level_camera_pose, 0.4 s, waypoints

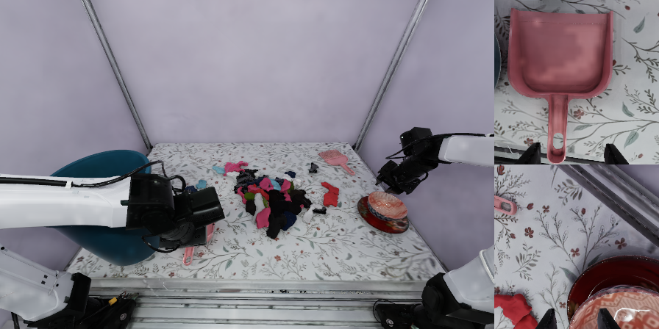R 481 483 448, 5 93 37, 62 26 -74, 29. L -156 465 254, -5 93 35, 99 1 11, 47. Camera 579, -1 64 77, 100 1 0
R620621362505593537562526426029 L461616313495593535599501511047

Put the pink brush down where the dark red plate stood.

R618617379498587549589524462058 L461616313495594535599501511048
